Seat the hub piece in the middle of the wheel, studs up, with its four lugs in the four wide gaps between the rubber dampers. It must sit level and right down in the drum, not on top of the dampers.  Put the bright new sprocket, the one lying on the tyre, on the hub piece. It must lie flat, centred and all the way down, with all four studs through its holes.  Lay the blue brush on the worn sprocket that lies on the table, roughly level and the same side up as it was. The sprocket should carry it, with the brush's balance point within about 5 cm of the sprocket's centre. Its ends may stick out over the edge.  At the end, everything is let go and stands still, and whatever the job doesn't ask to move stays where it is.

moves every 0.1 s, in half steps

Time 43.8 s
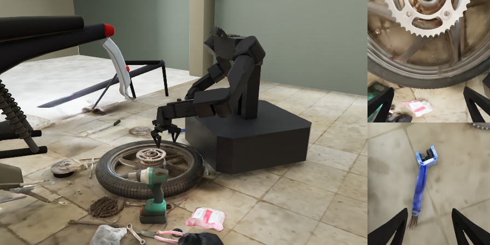C520 R500701830463589475447501585062e574606850 L477674644501600498577500564099e541600609

R496508511 L502504501
R494504506 Le489482496
R494502504 Le491482497
R494502506 L497494497
R494500504 L494494500
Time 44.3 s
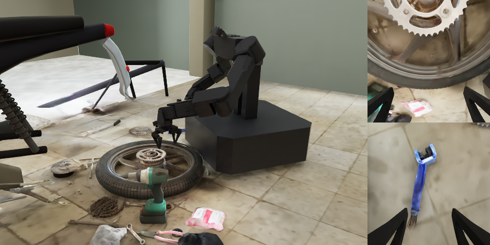C520 R500702831463590476447501585062e574606850 L478675644502600498577500564099e541599609

R494500506 L495496502
R494500504 L495496502
R497500503
hold
hold
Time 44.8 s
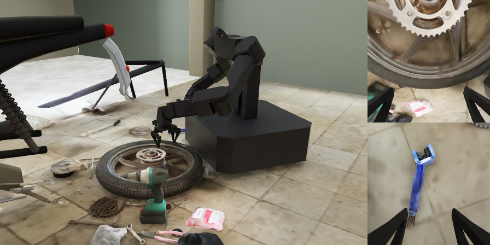C520 R499702832463590476447501585062e573607850 L477674643501600498577501564099e540598609

hold
R505526485499508502500
R509550469499516504500
R514550460493518502500
R527560454492520499492
R520560467496520501492
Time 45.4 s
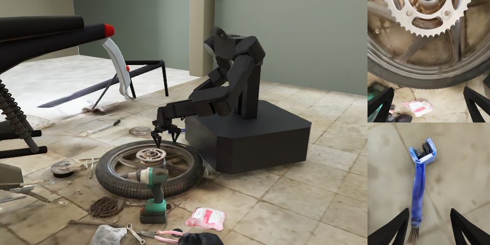C520 R500711828459589482456498590056e575614844 L477675644501600498577501564099e540598609

R515554463493518502500
R516548472496512501500
R514542484496506499500
R511538487
R510526489
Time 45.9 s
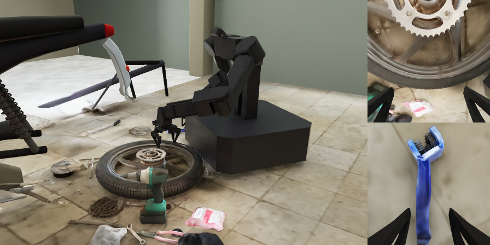C520 R500720825457588483461499592054e574621839 L477675644501600498577501564099e540598609

R513524488
R511524487
R511526487
R511524487
R514524486
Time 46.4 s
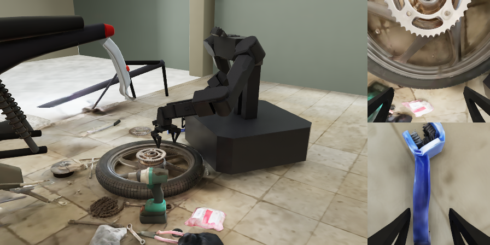C520 R500724825457589483461499592054e572623838 L477675644501600498577501564099e540598609

R512524485
R512520485
R510514484
R510510484
R510508484
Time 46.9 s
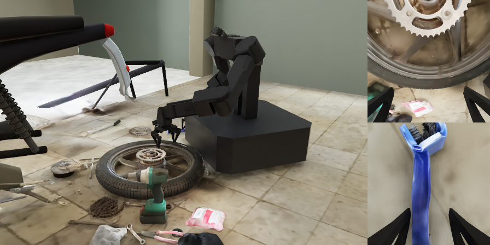C520 R501725825457589483462499592054e571624837 L477675644501600498577501564099e540598609

R510508484
R510508484
R508506488
R502502494
hold
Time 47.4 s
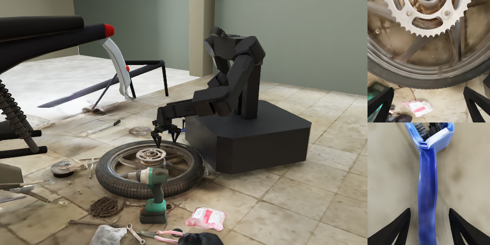C520 R502726823457589482462500593054e572625837 L477675644501600498577501564099e540598609

hold
R500500500500500500460
R500500500500500500460
R500500500500500500462
R500500500500500500479
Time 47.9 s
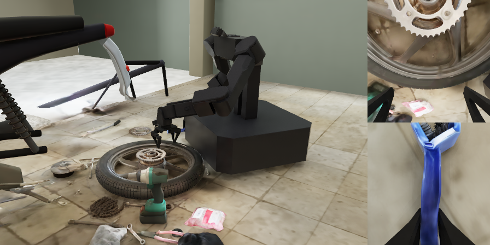C520 R502726823457589482462500593022e572624837 L477675644501600498577501564099e540598609

R500500500500500500479
R500500500500500500479
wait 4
R494470500
R485438499
R458430500499510504490
R436444507502518505490
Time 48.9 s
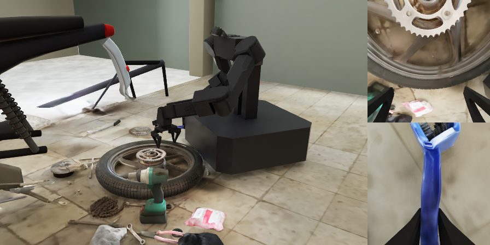C520 R499720824459590486468500595022e574623837 L477675644501600498577501564099e540598609

R444464503502512507490
R432476488497514508490
R430488494497522503490
R417488496496524505490
R420492503499526504490
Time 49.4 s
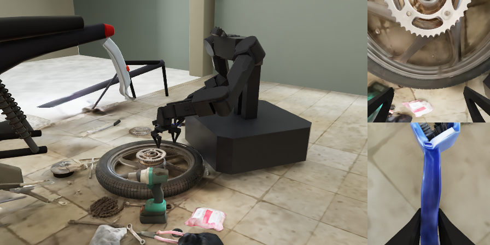C520 R482716823455589493484500599022e568630832 L477675644501600498577501564099e540598609

R426498510499528502490
R431498503499526502490
R427496504499526502490
R426496505499526502490
R430498507499526502490
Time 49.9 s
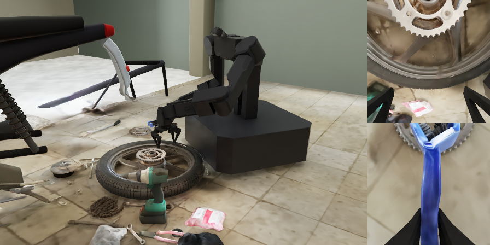C520 R464716823454589504507500600022e556638824 L477675644501600498577501564099e540598609

R432498506499526502490
R432500507498526499490
R432500506498526499490
R429498509499526502490
R430502505500526500490
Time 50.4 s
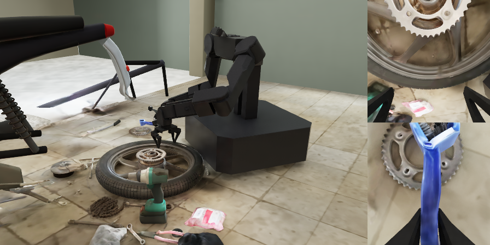C520 R446715824455588514529500596022e539642816 L477675644501600498577501564099e540598609

R437504505500526500490
R437504503498524499490
R447508506499524497490
R455508507498522499490
R464508504498516499490
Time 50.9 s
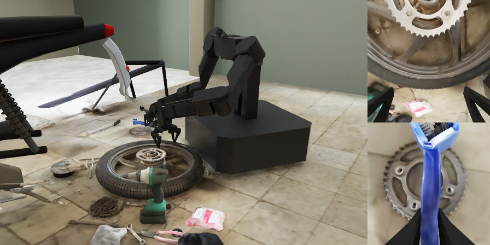C520 R431715824458588522547500588022e521641808 L477675644501600498577501564099e540598609

R487510506499510497490
R493514508
R493518508
R491516507
R490510511
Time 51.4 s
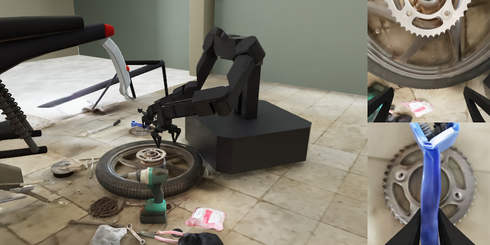C520 R428719823459589523550501587022e514639805 L477675644501600498577501564099e540598609

R492510516
R492510516
R491506518
R492502523
R495496526
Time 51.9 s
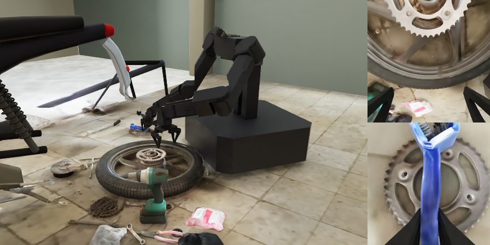C520 R427723821460589521550502587022e509637804 L477675644501600498577501564099e540598609

R497492531
R497488533
R495486532
R494484530
R494486530
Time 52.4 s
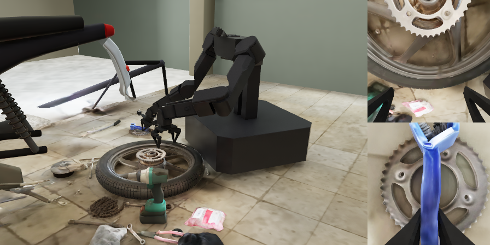C520 R427723823460589522550501586022e509637804 L477675644501600498577501564099e540598609

R494490521
R498494512
hold
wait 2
R500504500
R500508500
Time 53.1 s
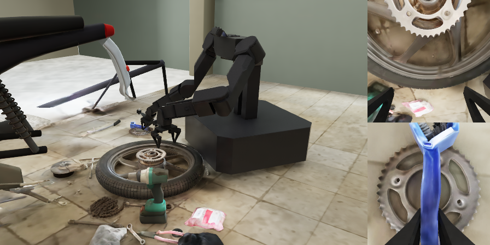C520 R426722825459588523550500586022e508636805 L477675644501600498577501564099e540598609

R500512500
R503512503
R504512506
R504512506
R503512503
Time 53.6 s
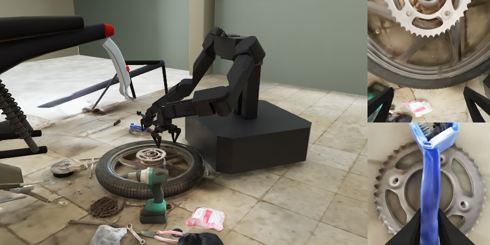C520 R425725825459588523550501586022e505635805 L477675644501600498577501564099e540598609

R504512501
R500500500500500500490
R500500500
hold
R504504499
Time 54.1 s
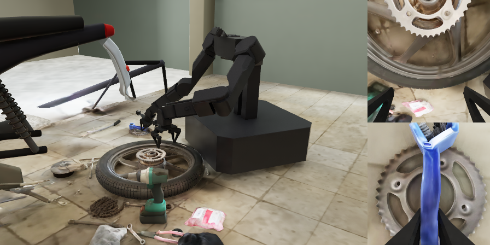C520 R424724825458588523550501586022e504633805 L477675644501600498577501564099e540598609

R504504501
R504504501500500500531
R504504499500500500531
R504502501500500500526
R502502501500500500507
hold
